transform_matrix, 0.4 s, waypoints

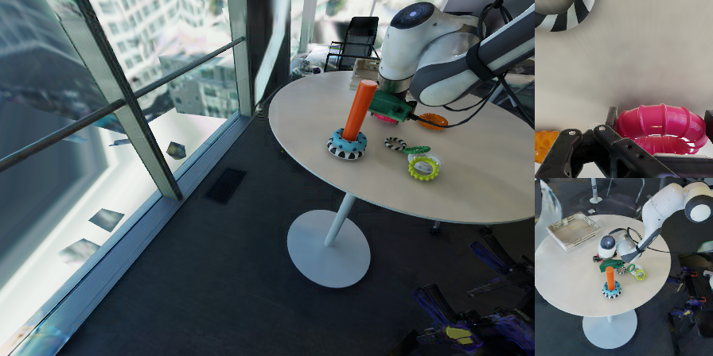R 687 -231 15, 12 -48 -87, 96 26 -1, 82. Camera 356 454 378, 59 -37 -72, -52 -85 1
matrix: -0.232 0.965 0.122 0.687 0.838 0.262 -0.479 -0.231 -0.494 -0.009 -0.869 0.015; gripper: 0.082

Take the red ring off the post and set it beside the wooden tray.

matrix: -0.232 0.963 0.134 0.695 0.826 0.268 -0.495 -0.233 -0.513 -0.004 -0.859 0.012; gripper: 0.043
